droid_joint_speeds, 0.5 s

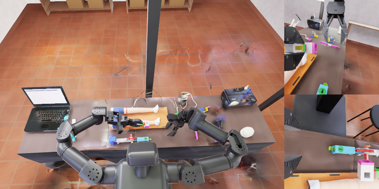R joints -119 -83 122 -130 -41 36 70, 310 -221 152, -22 42 -88, 98 12 -18, 56. L joints -95 57 -109 -105 -1 -36 -15, 372 -9 197, 2 -91 -41, -26 39 -88, 18. Camera -82 -1 1339, 53 -2 -84, -4 -100 0

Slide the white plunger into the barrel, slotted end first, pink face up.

[0.00, 0.00, 0.00, 0.00, 0.00, 0.00, 0.00, 0.47, 0.07, -0.15, -0.53, 0.22, 0.80, -0.37, 0.26, 0.96]
